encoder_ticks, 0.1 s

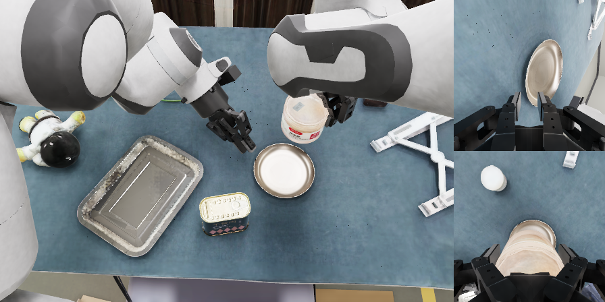R joints 20 -4 -4 -138 -1 134 15, 464 -113 193, 1 0 -100, -68 -73 0, 78. L joints -4 31 -7 -120 -49 118 9, 450 14 49, -39 -65 -65, -28 -59 76, 24. Camera 3 -3 811, 49 6 -87, 12 -99 0
2272,2005,2006,477,2042,3578,2217,78,2000,2397,1971,683,1492,3387,2148,24

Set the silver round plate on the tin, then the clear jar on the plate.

2272,2005,2006,477,2042,3578,2217,38,2005,2420,1958,707,1465,3391,2170,24
